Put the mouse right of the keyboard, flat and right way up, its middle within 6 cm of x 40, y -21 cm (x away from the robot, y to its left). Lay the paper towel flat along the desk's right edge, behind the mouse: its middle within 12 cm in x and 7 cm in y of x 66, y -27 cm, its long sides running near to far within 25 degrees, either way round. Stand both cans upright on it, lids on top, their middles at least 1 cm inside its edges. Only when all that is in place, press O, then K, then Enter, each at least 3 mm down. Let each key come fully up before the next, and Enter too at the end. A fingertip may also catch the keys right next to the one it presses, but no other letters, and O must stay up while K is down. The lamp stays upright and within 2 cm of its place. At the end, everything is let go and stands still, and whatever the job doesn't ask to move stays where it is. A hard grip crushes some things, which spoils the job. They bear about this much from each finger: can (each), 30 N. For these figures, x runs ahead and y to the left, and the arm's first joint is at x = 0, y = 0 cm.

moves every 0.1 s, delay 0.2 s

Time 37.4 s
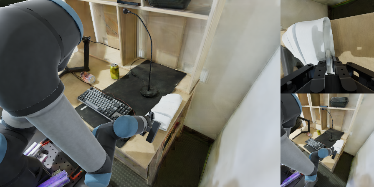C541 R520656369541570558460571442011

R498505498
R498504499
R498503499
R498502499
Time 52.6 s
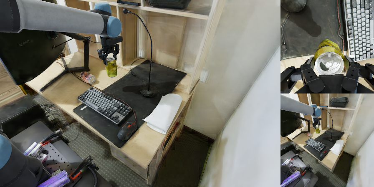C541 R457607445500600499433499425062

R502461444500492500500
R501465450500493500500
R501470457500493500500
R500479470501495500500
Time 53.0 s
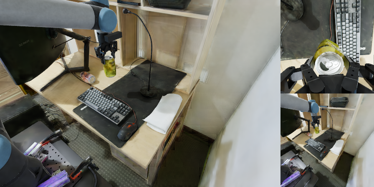C541 R458598431500600499439499421062

R500486481501497500500
R500492490
R499495495
R499497498
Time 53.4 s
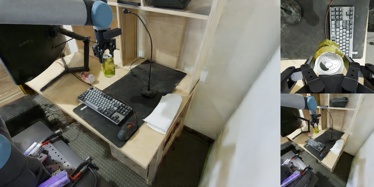C541 R458593424500600500442499419062

R499498499
hold
hold
hold
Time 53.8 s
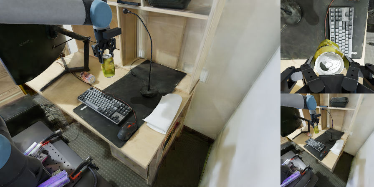C541 R458592423500600500442500419062

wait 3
R513504501
R546515503
R594533502
R646555494
R629550493
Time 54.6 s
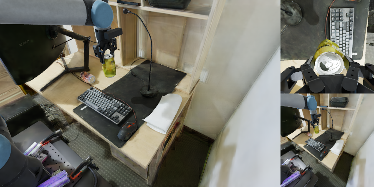C541 R464594424499600500442500419062

R599539492
R620553478
R591542481
R627563463
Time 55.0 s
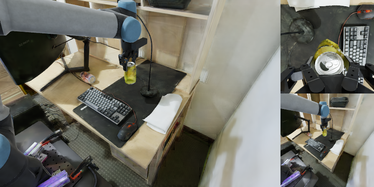C541 R493606422499600500442500419062

R600551469
R620567452
R591552461
R596559452
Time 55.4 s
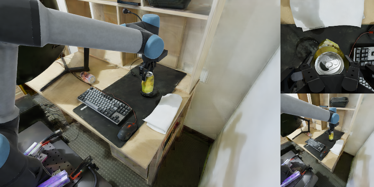C541 R520618414499600500442500419062

R580551456
R559539466
R539526478
R522515488
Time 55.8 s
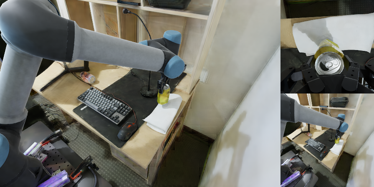C541 R541631403499600500442500419062

R512508494
R506505498
R504503499
R502502500
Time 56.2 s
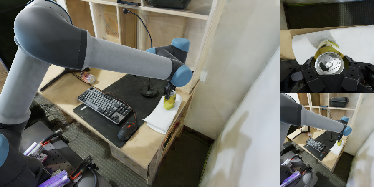C541 R546634400499600500442500419062

hold
hold
hold
hold
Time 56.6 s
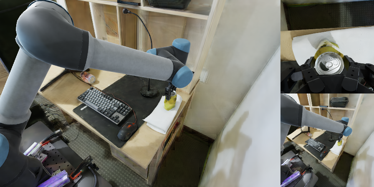C541 R546635400500600500442500419062

hold
R499502500
R500503500
R499505500
R499506500
R499507500
R498507500
R498507500
R498507499
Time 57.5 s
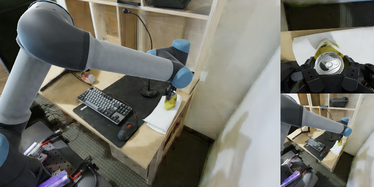C541 R547636401500600500442500419062

R498507499
R498507499
R498507499
R498507499
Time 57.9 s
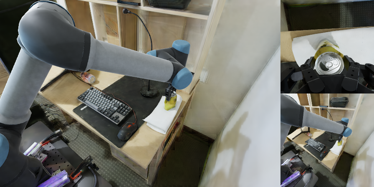C541 R547637401500600500442500419062

R498507499
R498507499
R498507499
R498506499
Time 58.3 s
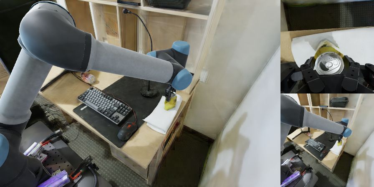C541 R547638401500600500442500419062

R498505499
R497505499
R497504499
R498503499
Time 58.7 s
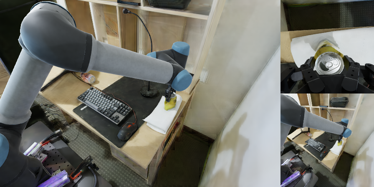C541 R547639401500600500442500419062

R498502500
hold
hold
hold
